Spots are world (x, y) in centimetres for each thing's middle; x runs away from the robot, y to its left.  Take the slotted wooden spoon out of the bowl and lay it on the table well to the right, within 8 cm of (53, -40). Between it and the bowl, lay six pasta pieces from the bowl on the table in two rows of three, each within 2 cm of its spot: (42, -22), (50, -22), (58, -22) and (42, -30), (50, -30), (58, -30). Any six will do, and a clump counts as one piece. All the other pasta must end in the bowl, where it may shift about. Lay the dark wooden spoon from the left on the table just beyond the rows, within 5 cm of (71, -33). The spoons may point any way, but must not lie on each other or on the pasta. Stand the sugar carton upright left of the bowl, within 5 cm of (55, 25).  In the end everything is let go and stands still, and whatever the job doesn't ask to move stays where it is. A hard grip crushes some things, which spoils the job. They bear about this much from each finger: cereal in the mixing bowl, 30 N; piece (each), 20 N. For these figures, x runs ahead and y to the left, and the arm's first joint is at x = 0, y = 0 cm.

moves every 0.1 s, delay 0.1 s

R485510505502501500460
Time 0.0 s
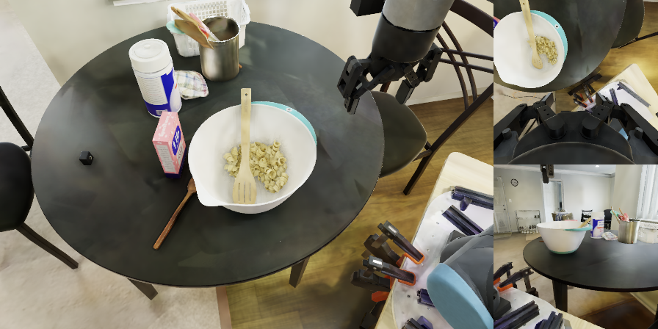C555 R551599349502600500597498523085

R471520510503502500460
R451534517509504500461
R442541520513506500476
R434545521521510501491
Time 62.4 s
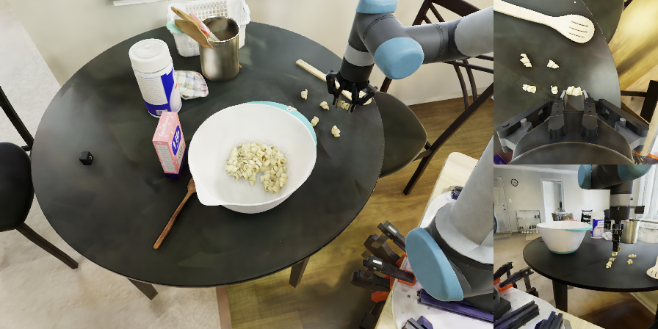C555 R567664415500600501584500446031

R524546518
R513537508
R503520500
R502512499
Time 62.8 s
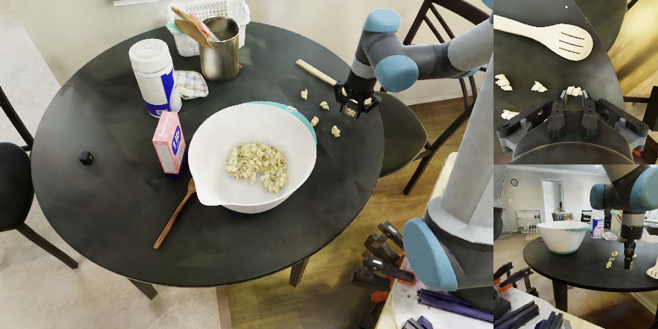C555 R575678421500600500584500446031

R501504498499500500513
R501504498499500500513
R501504498500500500512
R501504498
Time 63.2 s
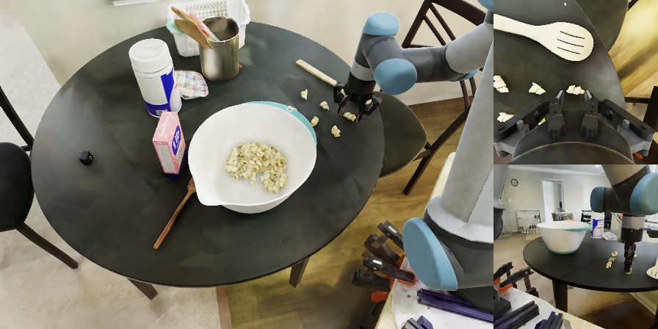C555 R575680421500600500584500446044

R501502498
hold
hold
hold
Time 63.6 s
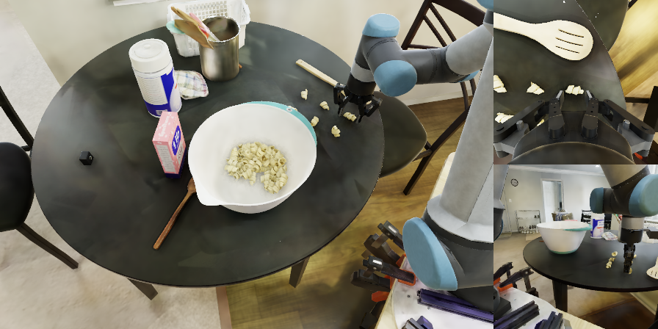C555 R575680421500600500584500446044

hold
R495484497
R490467494
R474448485500496500490
R462442478500493500490
R451440471500486501491
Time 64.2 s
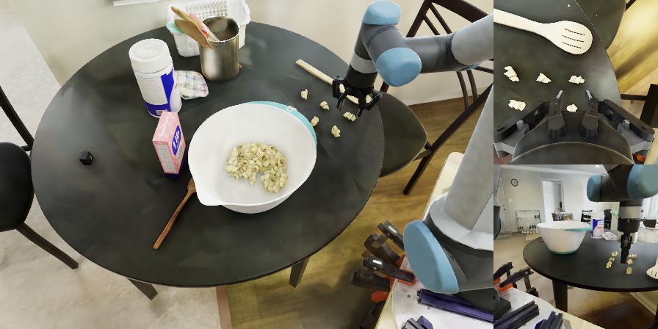C555 R570669417500600499586499448039

R449442470501482501500
R446447468501471501500
R443450466501465500500
R445458466501457500500
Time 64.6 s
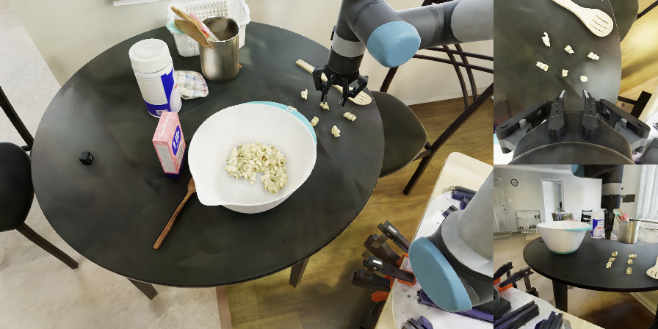C555 R552650406500600499596500473034

R448464468501456500500
R454472471501454501500
R456476472501454500500
R459480474501453501500
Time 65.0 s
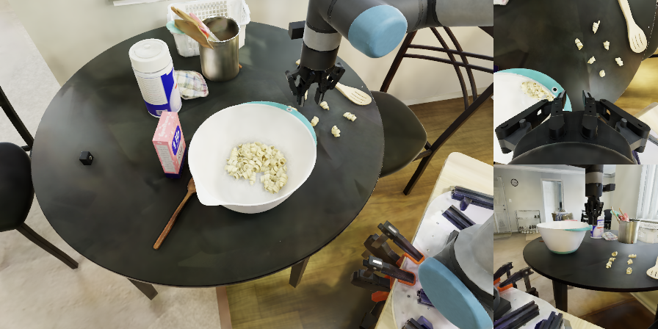C555 R533639395500600499596500528034

R460482475501453500500
R462485476500453501500
R463487475500454500500
R463490475500454500500
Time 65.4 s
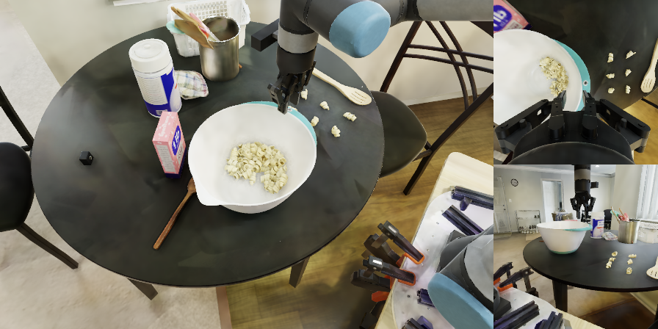C555 R520633386500600500564500577034

R463491475501454500500
R462493475500453500500
R462493474500453500500
R459495472500453500500
